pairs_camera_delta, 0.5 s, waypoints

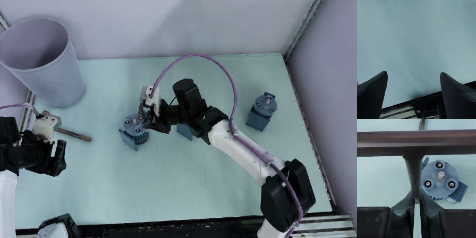R -104 16 800, -92 9 38, 12 -87 48, 7. L -380 127 775, 13 0 99, 96 26 -12, 69. Camera 926, 2 -47 -88

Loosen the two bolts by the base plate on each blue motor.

R: position x=-12 y=-28 z=+5 rotation rx=+0.0 ry=+7.9 rz=+14.8 grip=-7 | L: position x=+0 y=+0 z=+0 grip=+1
